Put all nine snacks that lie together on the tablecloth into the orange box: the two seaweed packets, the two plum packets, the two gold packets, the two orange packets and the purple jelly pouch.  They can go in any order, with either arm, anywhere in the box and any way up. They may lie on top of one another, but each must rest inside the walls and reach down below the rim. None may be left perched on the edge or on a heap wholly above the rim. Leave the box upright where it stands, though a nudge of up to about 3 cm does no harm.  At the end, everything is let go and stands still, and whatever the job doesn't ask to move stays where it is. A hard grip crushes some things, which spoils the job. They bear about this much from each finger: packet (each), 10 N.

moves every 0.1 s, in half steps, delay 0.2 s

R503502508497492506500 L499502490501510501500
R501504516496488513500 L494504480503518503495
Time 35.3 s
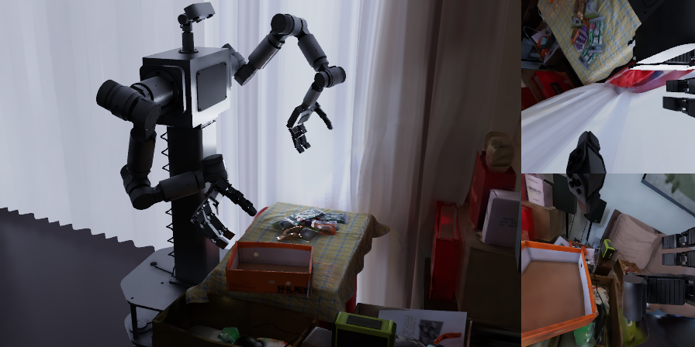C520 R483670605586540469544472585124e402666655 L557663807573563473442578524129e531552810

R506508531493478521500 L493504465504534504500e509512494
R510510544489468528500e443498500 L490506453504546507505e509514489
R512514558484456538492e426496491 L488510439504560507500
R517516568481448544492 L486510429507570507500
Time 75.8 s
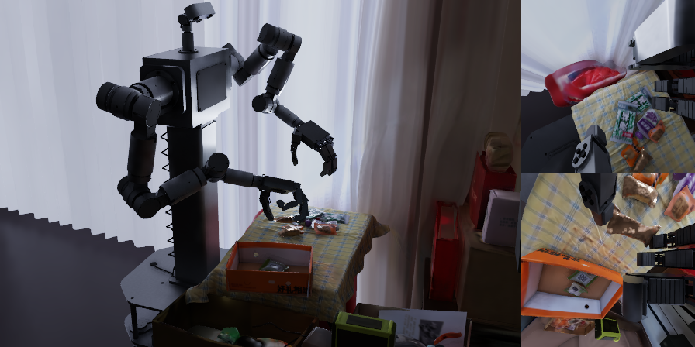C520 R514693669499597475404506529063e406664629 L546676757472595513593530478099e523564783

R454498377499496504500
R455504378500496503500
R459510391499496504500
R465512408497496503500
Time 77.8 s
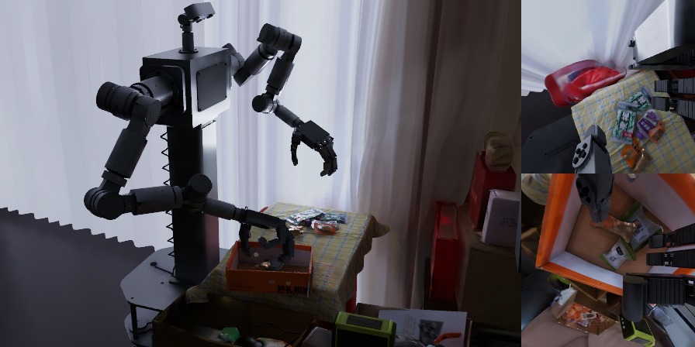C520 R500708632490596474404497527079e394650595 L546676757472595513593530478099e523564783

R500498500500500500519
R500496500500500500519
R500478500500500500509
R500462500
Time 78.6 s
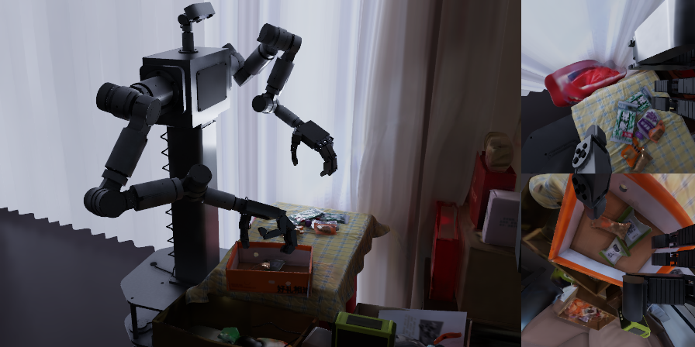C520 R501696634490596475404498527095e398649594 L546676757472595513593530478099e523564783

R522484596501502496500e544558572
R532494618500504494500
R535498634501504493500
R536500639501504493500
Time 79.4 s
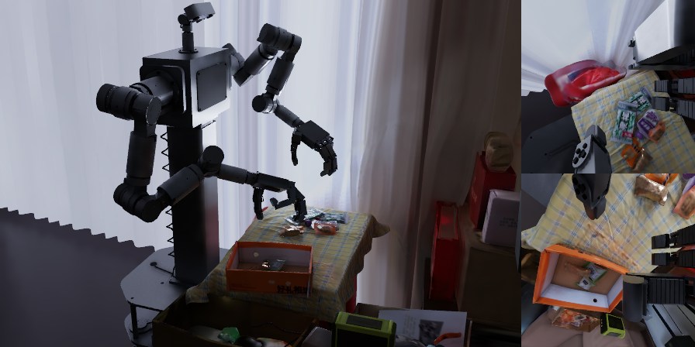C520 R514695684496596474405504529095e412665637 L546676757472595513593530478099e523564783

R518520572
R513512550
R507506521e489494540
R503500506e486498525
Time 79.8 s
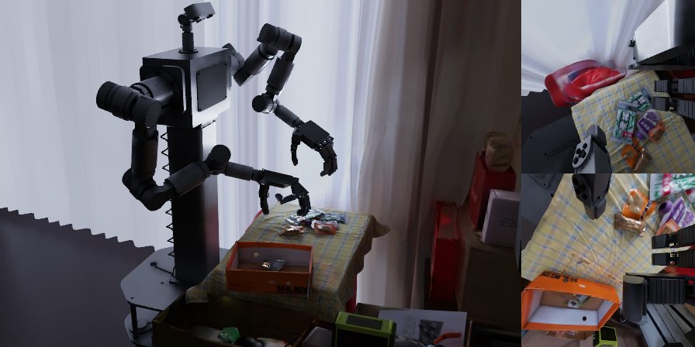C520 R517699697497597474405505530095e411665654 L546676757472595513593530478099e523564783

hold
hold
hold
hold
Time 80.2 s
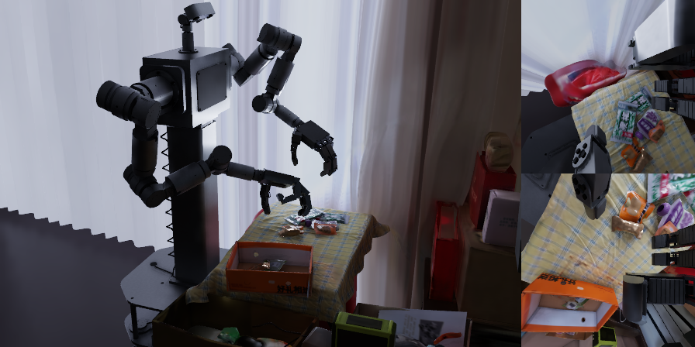C520 R518699698497597474405505530095e410664660 L546676757472595513593530478099e523564783

R513506504506508494500
R528510509511514489500
R547516513520520483500
R562522517528526477500
R552520516521524479505e527478550
R541514510516520482505
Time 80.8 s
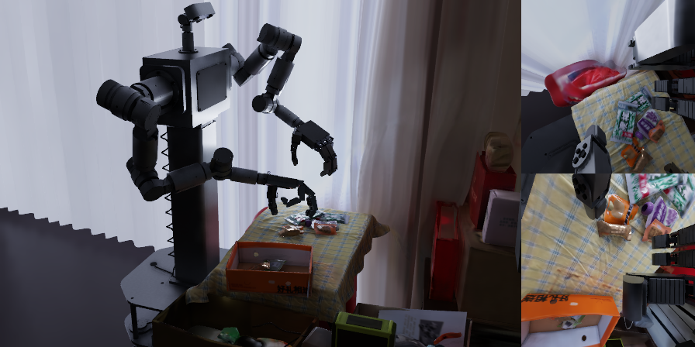C520 R527703701506599492412509546096e411662667 L546676757472595513593530478099e523564783

R528520503506510489500
R520530500
R510534501
R504530499
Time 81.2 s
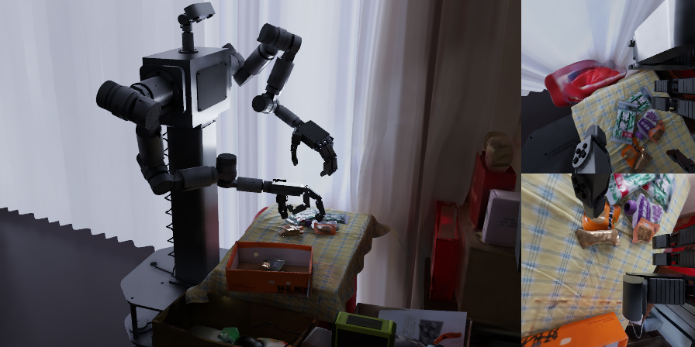C520 R533709703513599498417512554099e418659671 L546676757472595513593530478099e523564783

R500528497
R500526497
R503514486500502500500
R503504475
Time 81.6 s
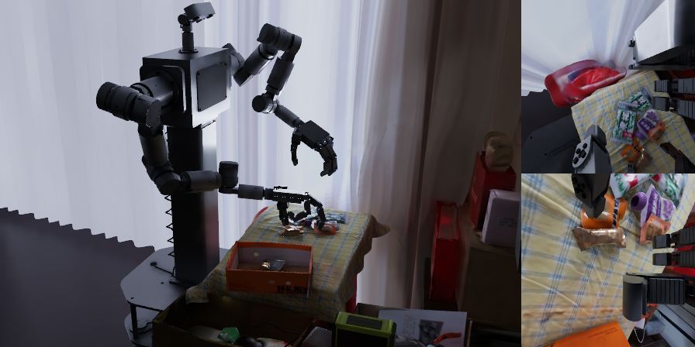C520 R533715703513599498417512554099e421659669 L546676757472595513593530478099e523564783

R504502473
R503504472e500508475
R504506473e504508476
R507508473
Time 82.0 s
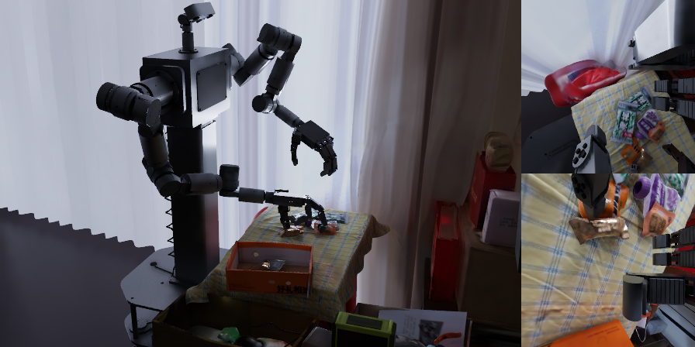C520 R534715697513599498417512555099e422660667 L546676757472595513593530478099e523564783

R510508473501502501500
R511510475
R513508476500502506500
R513508476500502506500
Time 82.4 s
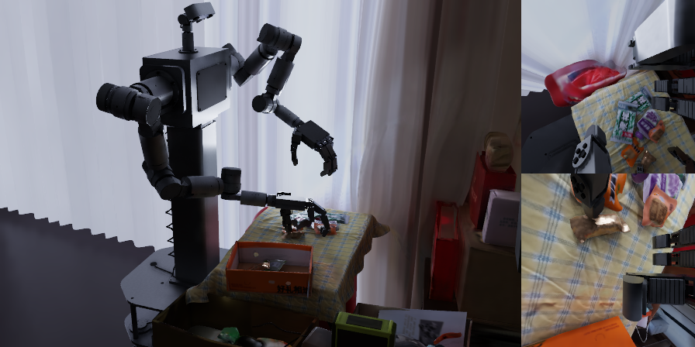C520 R537716692513599500418510556102e423661663 L546676757472595513593530478099e523564783

R509504486
R501502493
R499504496
R499502496
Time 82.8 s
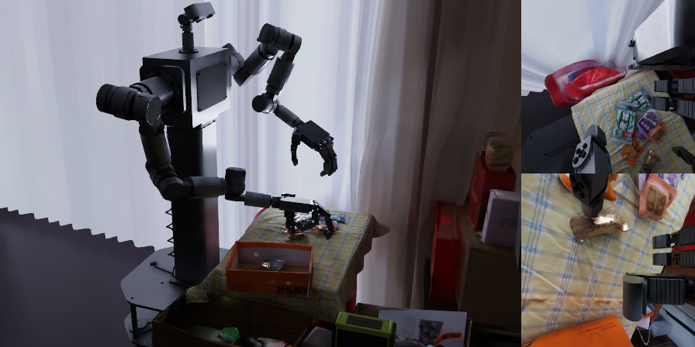C520 R539716690511599501418509556102e424660662 L546676757472595513593530478099e523564783

R497502497
hold
hold
hold
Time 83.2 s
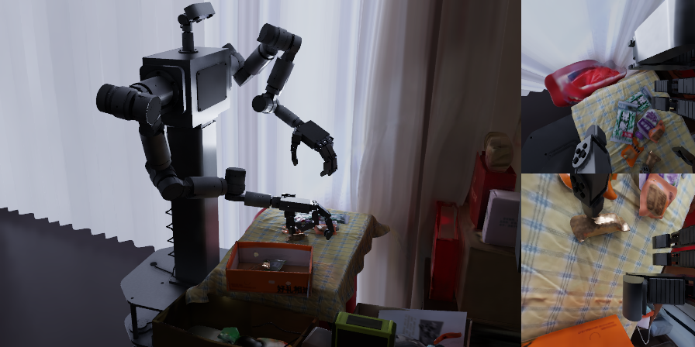C520 R538716690511599500418509556101e424660663 L546676757472595513593530478099e523564783

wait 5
R497498506
R496494516
R490502518
R484508515
R487510507
R493510499
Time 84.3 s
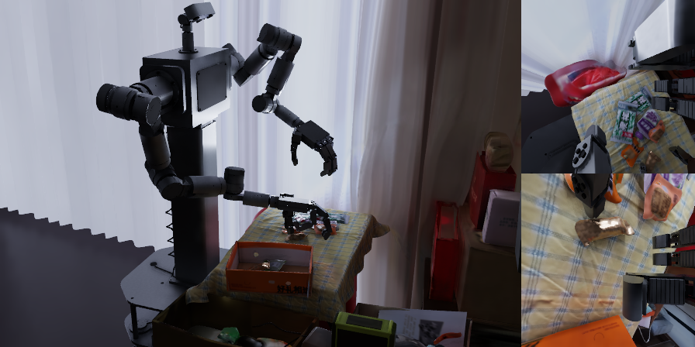C520 R536718692510599499418509556099e424660663 L546676757472595513593530478099e523564783

R497506486
R497502477
R500500475
R502500473e496508473
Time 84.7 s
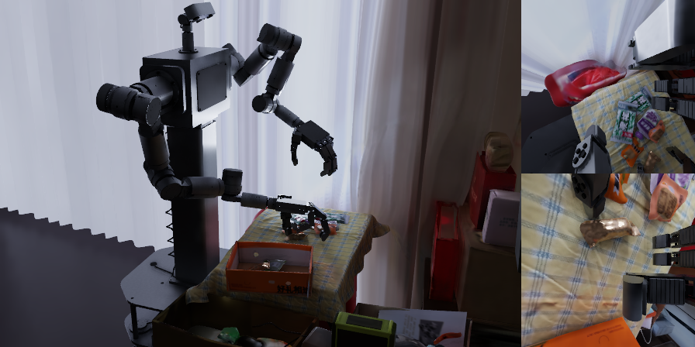C520 R535718690511599499418509556099e422661662 L546676757472595513593530478099e523564783

R503502472500502503500e500506477
R504502470501504504500
R507502473501504504500
R509502475501504504500
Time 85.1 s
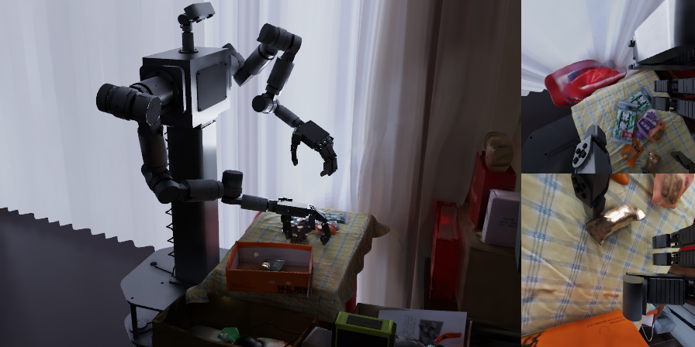C520 R536719684508600500419507558099e422662659 L546676757472595513593530478099e523564783

R511502477501504504500
R513504479501504504500
R509502489
hold
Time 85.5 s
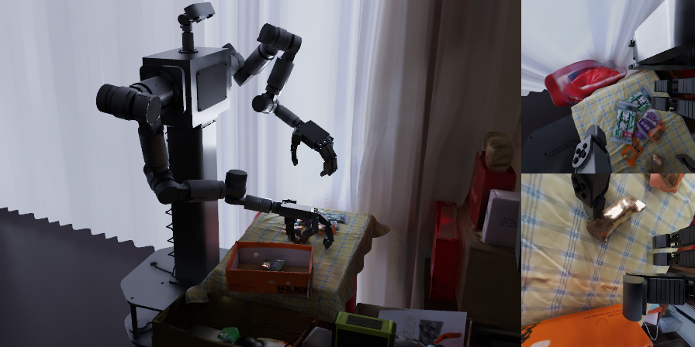C520 R538719679506600500420504560099e423662658 L546676757472595513593530478099e523564783

hold
hold
R494498511493502504495
R489496520484504510495
R490500524484506510492
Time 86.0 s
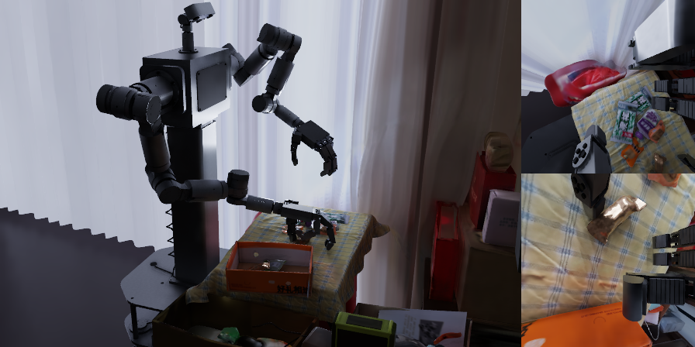C520 R538719679504600497421505561099e424661660 L546676757472595513593530478099e523564783

R493506521484506510492
R493508518483504511492
R493508518484504510492
R499508510491504506492e534486503
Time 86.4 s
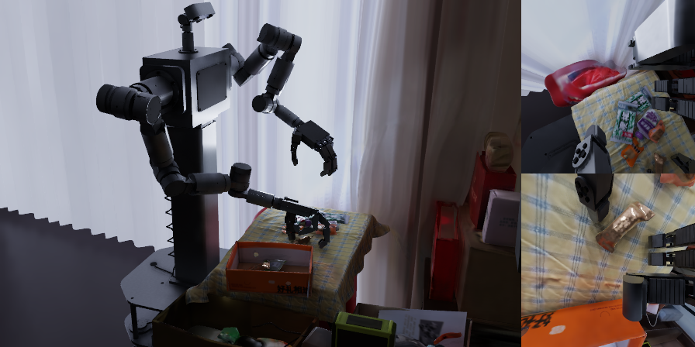C520 R536720683496599484422507563081e428658666 L546676757472595513593530478099e523564783

R503508500499502501492e527494485
R503508497500500500495
R499508499499498499492
R497506500499498496492
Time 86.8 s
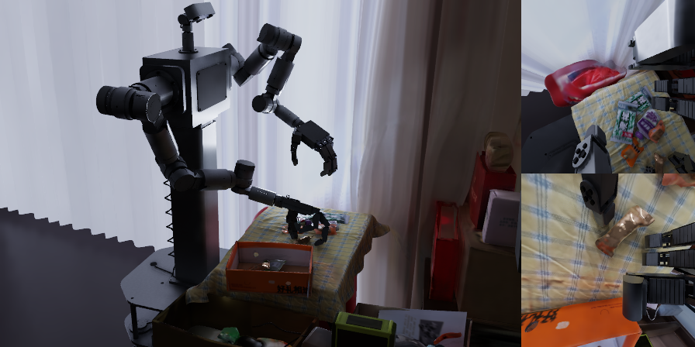C520 R537721685495598480423509563058e433655667 L546676757472595513593530478099e523564783

R496508499499498496492
R499504499497498494492
R496506499497500494492
R496506499496500496492
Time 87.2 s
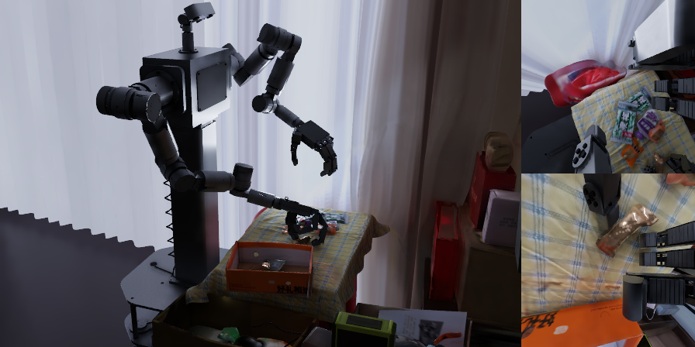C520 R536722685499598480423512562035e434655666 L546676757472595513593530478099e523564783

R497504500496498496495e510498493
R497504500496498493492e510498493
R496506499496498490495
R499504499497498494496
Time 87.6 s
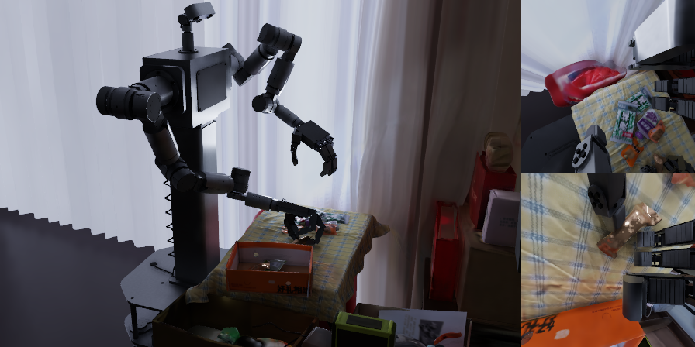C520 R536723685504597477423517561024e435655666 L546676757472595513593530478099e523564783

hold
R499496499
R499492499
R497488500
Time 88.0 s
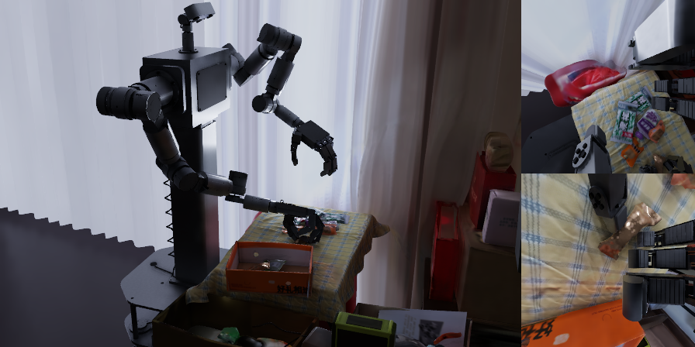C520 R535723684505597476423519561019e434655666 L546676757472595513593530478099e523564783

R500480500
R499472501
R499466501
R499466501
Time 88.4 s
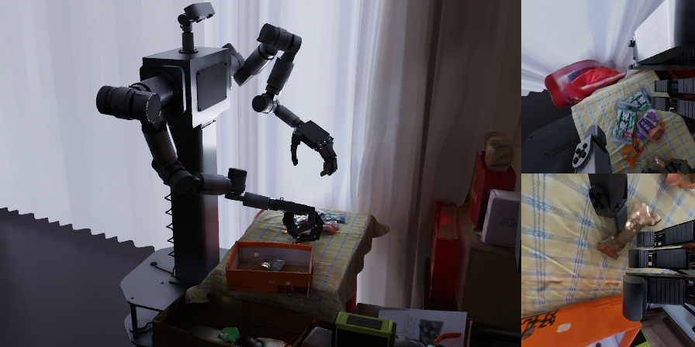C520 R535719684505597476423519561019e431657664 L546676757472595513593530478099e523564783

R500466500
R499482501
Re490500510
Re493500510
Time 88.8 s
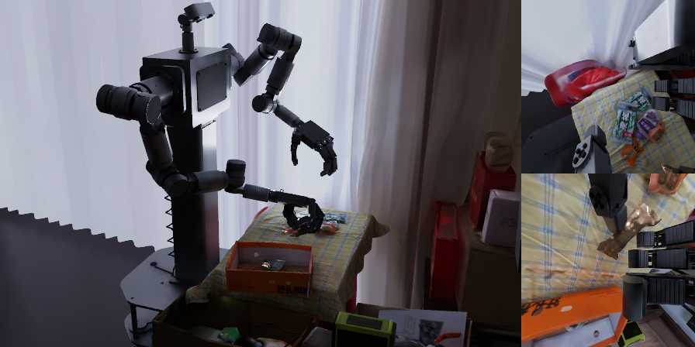C520 R535712684505597476423519561019e427659664 L546676757472595513593530478099e523564783

hold
hold
hold
hold
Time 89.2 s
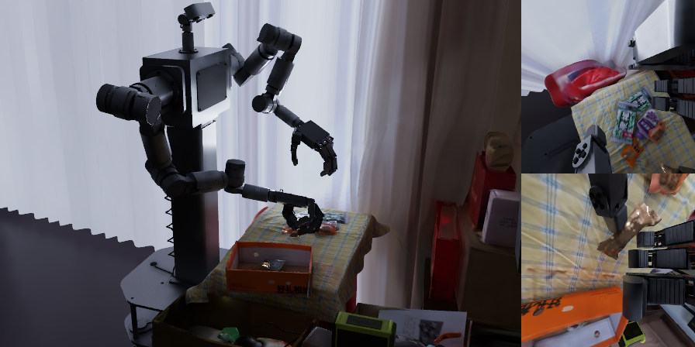C520 R535713685505597476423519561019e424660663 L546676757472595513593530478099e523564783

hold
R494488489499496501500
R487478479500494503500
R475462463501488504500
R465448450501482504500
R449442429504478507500
R440438413506476509500e440516371
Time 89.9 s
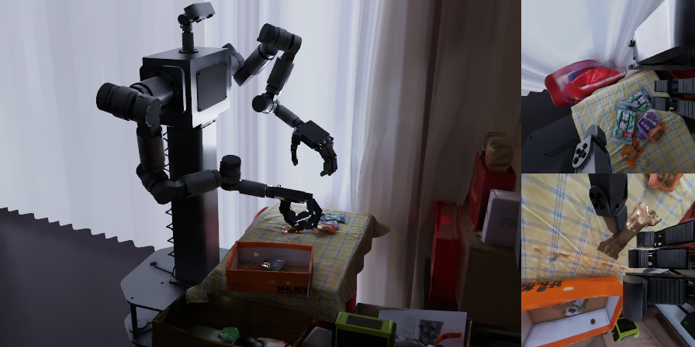C520 R529702675504597475416517551019e414664649 L546676757472595513593530478099e523564783

R434458402506472509500e454496323
R428478394503466511500
R426494385500466511500
R426504385499470510500
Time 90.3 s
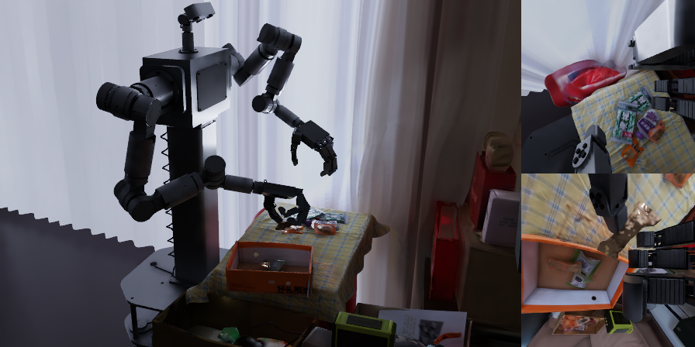C520 R516695657502598479407510535019e405661622 L546676757472595513593530478099e523564783

R433508395499474510500
R441506406499476507500
R456506431499478507500
R466508452499482507500e489428443
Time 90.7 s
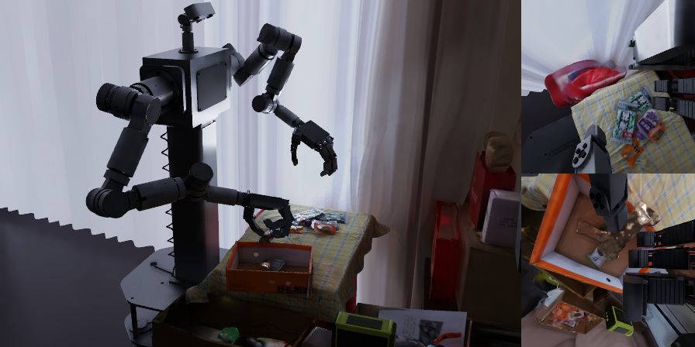C520 R503695635500598480401504516019e397644589 L546676757472595513593530478099e523564783

R476512465499490507500
R483520469494498506500
R490534484497502506500
R497548497499502507500
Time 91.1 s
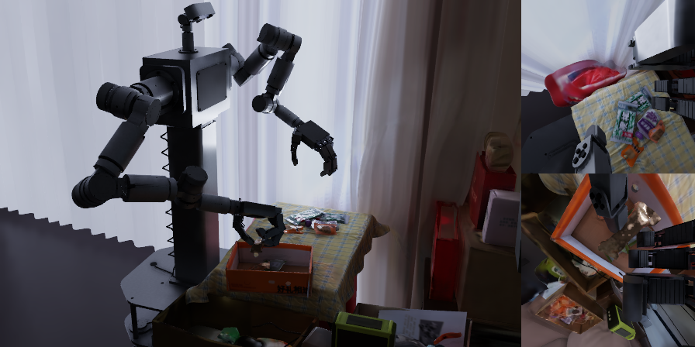C520 R497698627497598478400499509019e394633580 L546676757472595513593530478099e523564783

R501548501
R501540501
R500522500
R500506500
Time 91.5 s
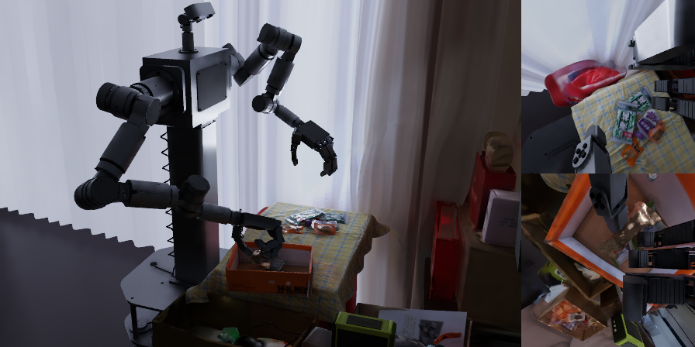C520 R497708626493597478401496510019e395636582 L546676757472595513593530478099e523564783

hold
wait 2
R500498500500500500515
R500500500500500500515
hold
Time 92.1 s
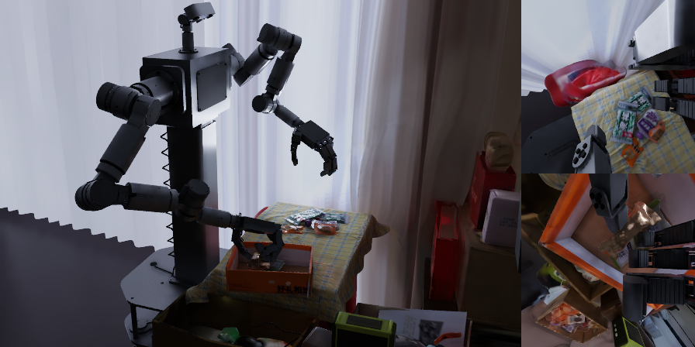C520 R496709626493597478401495510025e394637583 L546676757472595513593530478099e523564783

hold
hold
hold
R500498500500500500511
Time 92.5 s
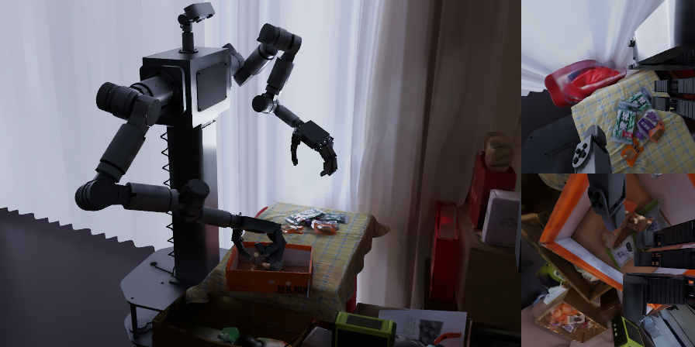C520 R496709626493597478401495510029e394637583 L546676757472595513593530478099e523564783

R500496500500500500511
R500480500500500500506
R500466500
R506448506
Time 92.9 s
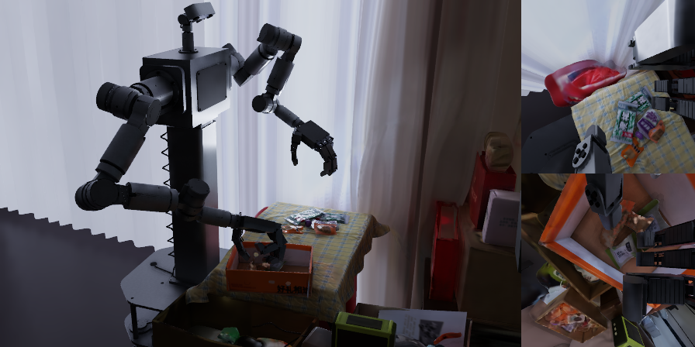C520 R497707626493597478401495510037e395635582 L546676757472595513593530478099e523564783

R508438511
R521450530501502499509
R534468548501504499509
R551484574503506497516
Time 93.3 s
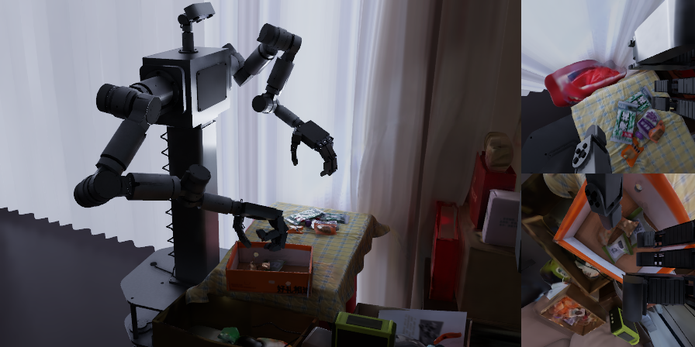C520 R499696629494597478401496510042e400633579 L546676757472595513593530478099e523564783

R563494592503506497513
R572498606506506497518e589568572
R577496612504506496514
R579494613503508494519
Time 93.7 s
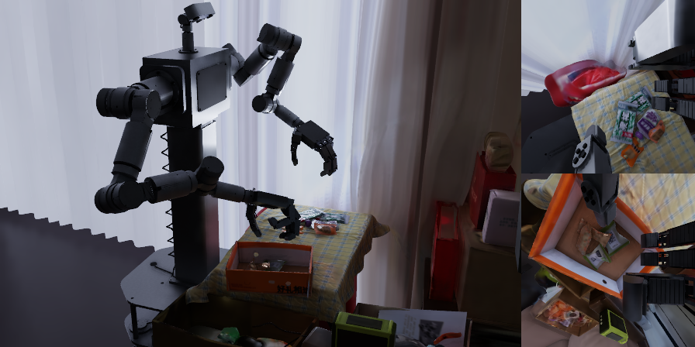C520 R511695647494598480401497514063e414642589 L546676757472595513593530478099e523564783

R574496615504508496514
R574500615506506497515
R576502613504506499510e550538639
R576506611503506497505e540528646
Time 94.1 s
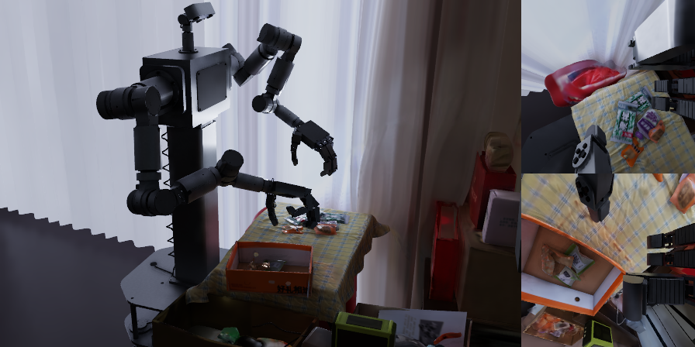C520 R527696670495598482402499520084e430653612 L546676757472595513593530478099e523564783

R570512613506506497500
R562510596
R553508582501504499500
R539504557e517488582
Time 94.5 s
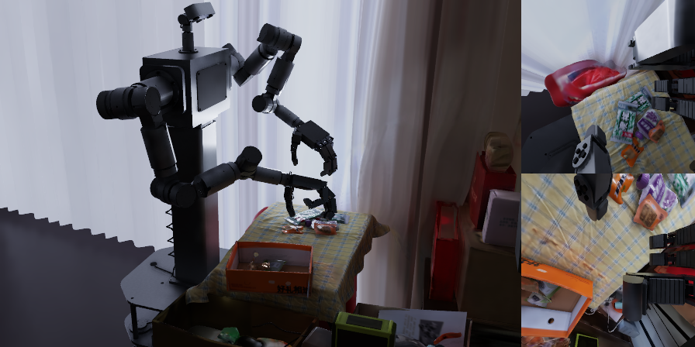C520 R541698692497599484403500523088e439657637 L546676757472595513593530478099e523564783

R525502540
R511500520
R503500506
hold
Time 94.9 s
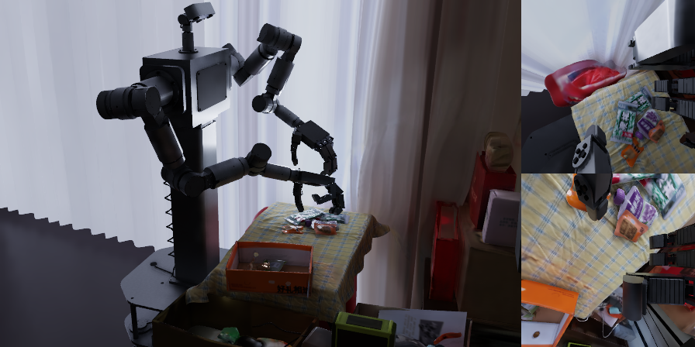C520 R547699701497599484403501524088e442654650 L546676757472595513593530478099e523564783

hold
hold
R511508500
R521518502501498499500
R537532506504494499500
